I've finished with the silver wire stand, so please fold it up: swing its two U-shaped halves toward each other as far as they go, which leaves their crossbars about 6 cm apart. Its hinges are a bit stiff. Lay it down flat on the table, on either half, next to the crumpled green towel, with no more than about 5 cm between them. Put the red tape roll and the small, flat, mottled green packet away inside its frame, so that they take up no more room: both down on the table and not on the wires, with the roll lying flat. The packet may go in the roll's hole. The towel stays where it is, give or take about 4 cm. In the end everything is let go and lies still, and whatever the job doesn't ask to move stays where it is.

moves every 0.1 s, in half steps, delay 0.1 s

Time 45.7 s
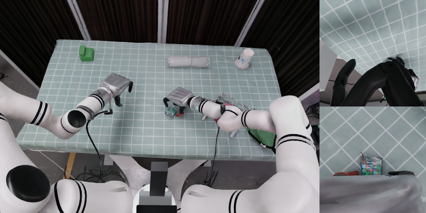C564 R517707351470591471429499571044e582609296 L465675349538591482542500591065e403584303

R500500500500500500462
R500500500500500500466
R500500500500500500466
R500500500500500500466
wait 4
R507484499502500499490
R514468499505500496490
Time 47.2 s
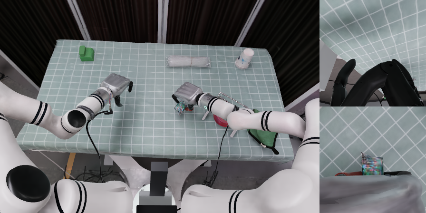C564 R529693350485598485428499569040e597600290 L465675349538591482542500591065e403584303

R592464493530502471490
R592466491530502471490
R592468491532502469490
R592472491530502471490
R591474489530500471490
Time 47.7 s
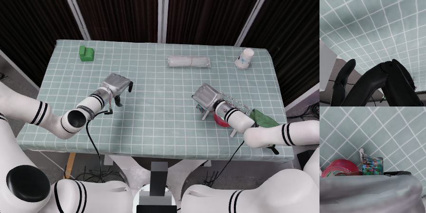C564 R554684348515598516427500568040e604592285 L465675349538591482542500591065e403584303

R592488491526500474490
R592504491522500480490
R589524493516500485490
R581540492508500491490
R555536495503500495490
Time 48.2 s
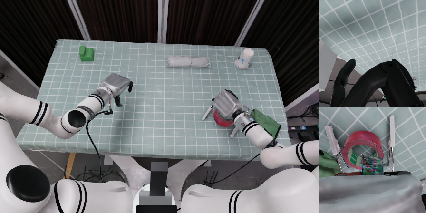C564 R574685346529590532426500568040e609595277 L465675349538591482542500591065e403584303

R536524497
R512510498
R504504499
hold
hold
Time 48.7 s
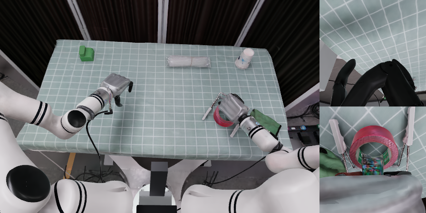C564 R580689346531589533427500568040e610598275 L465675349538591482542500591065e403584303

hold
R500506500
R499512498
R498514497
R498514497
R499516498
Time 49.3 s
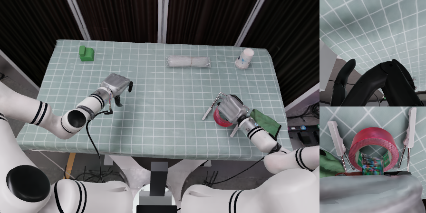C564 R580691346531589533426500568040e609600275 L465675349538591482542500591065e403584303

R499516498502500499490
R498516497
R498516497
R498514497
R498514497
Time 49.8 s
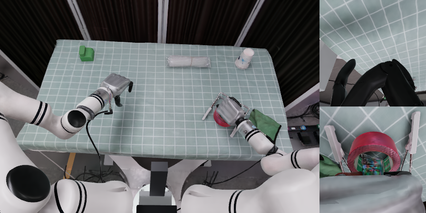C564 R580695345531589534426500568039e608604274 L465675349538591482542500591065e403584303

R498516497
R499516498
R499514498
R499508498
hold
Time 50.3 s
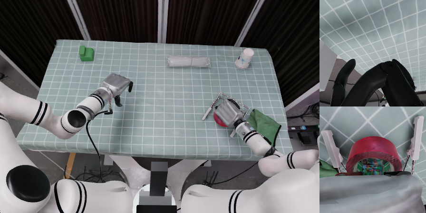C564 R579699345531589534426500568039e607607274 L465675349538591482542500591065e403584303

hold
hold
R500500500501500502521
R500500500501500502521
R500500500500500500517
R499502498500500500507
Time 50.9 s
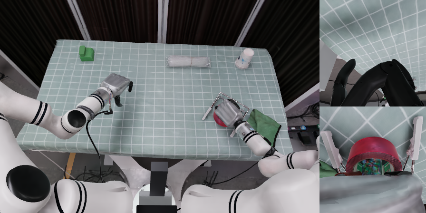C564 R579699345531589535426499568045e606607274 L465675349538591482542500591065e403584303

R499502498500500500506
R499502498500500500506
R499502498500500500506
R500502497500500500506
R502488499497500500506
R502474499497500500505
R508442504498500501505
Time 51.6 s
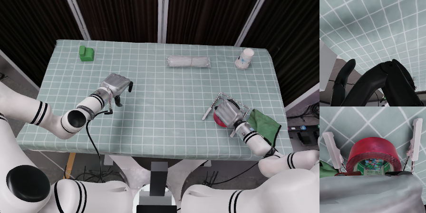C564 R579698344531589533426500568047e607605274 L465675349538591482542500591065e403584303

R515418506498502504500
R536412507493504511500
R552418507485506517500
R575422507479506519500
R585426507476506524500
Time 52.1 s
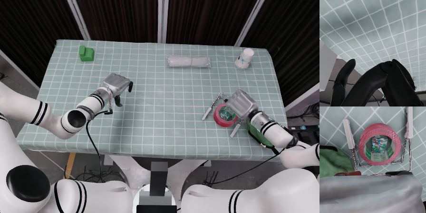C564 R586679343516597519430498572048e612583274 L465675349538591482542500591065e403584303

R591432509477506519500
R587436510480504516500
R559452510487500510500
R540470509495498504500
R511484504
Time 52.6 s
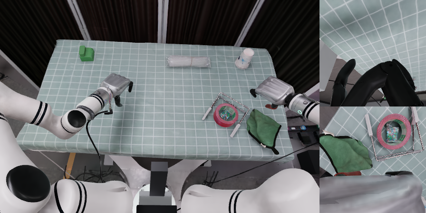C564 R604667344499600500435500576048e610568275 L465675349538591482542500591065e403584303

R504492505
R495496504
R497496502
R494496502
R494496502
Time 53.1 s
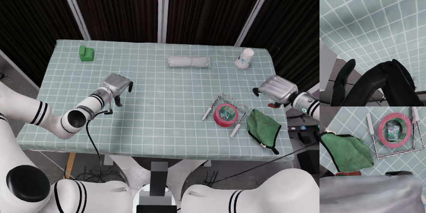C564 R605667344500600500434500576048e610568275 L465675349538591482542500591065e403584303

R497496502
hold
hold
hold
hold
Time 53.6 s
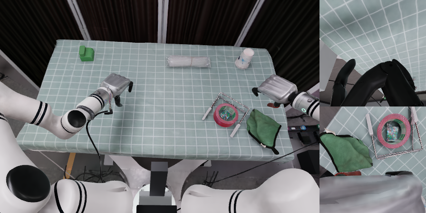C564 R604667344499600501434499575048e610568275 L465675349538591482542500591065e403584303

hold
hold
hold
hold
hold
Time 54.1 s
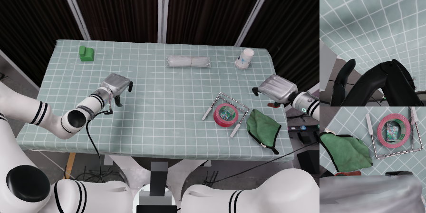C564 R604666344500600501434499575048e610568275 L465675349538591482542500591065e403584303

hold
hold
hold
hold
hold
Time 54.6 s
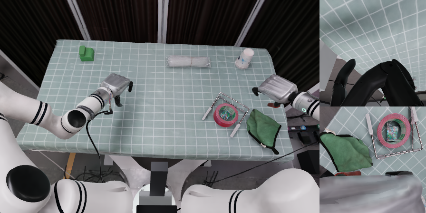C564 R604666344500600501434499575048e610568275 L465675349538591482542500591065e403584303

done
